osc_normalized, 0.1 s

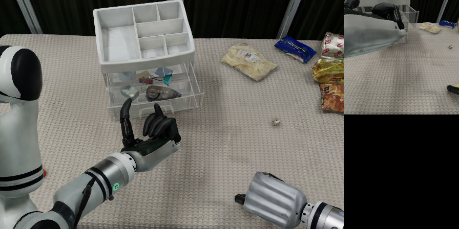R 260 -192 20, 14 -3 -99, 25 97 0, 52, tips -25 96 120, -41 139 139, -36 84 80, -50 86 65, -64 81 48. L 386 73 191, 94 30 14, 32 -73 -61, 64, tips -1 88 130, 15 139 148, 18 85 84, 34 85 74, 52 85 66. Camera 2 -1 712, 57 2 -82, 5 -100 1

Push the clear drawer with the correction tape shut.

[0.000, 0.000, 0.000, 0.000, 0.000, 0.000, -0.13, 0.000, 0.000, 0.000, 0.000, 0.000, 0.000, 0.000, 0.000, 0.000, 0.000, 0.000, 0.000, 0.000, 0.000, 0.000, 0.094, 0.017, 0.003, 0.002, 0.000, 0.102, -0.35, 0.000, 0.000, 0.000, 0.000, 0.000, 0.000, 0.000, 0.000, 0.000, 0.000, 0.000, 0.000, 0.000, 0.000, 0.000]
